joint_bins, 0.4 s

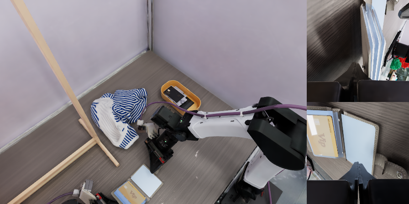R joints 12 97 48 -17 -40 23, 275 -121 41, 16 70 -70, 2 -71 -71, 0. L joints -26 111 45 15 49 -43, 255 17 18, 4 -86 -51, -4 -51 86, 0. Camera 148 6 759, 38 -39 -84, -71 -70 0

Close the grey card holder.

128 136 120 145 129 129 0 128 128 128 128 128 128 1
